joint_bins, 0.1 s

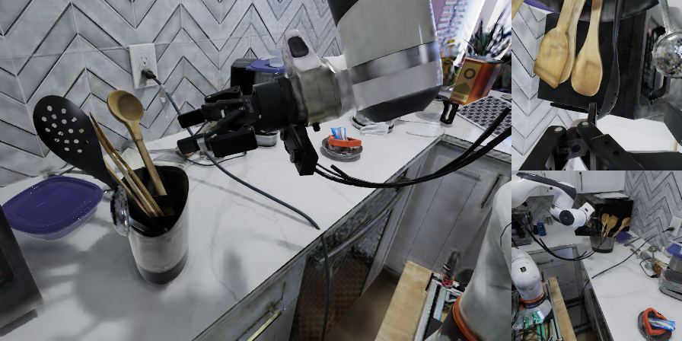R joints 13 -37 10 -151 110 154 -121, 472 234 285, 67 67 -31, -73 67 -12, 67. Camera 152 508 483, 48 -70 -53, -80 -60 6

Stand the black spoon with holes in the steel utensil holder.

129 128 127 128 128 129 128 191
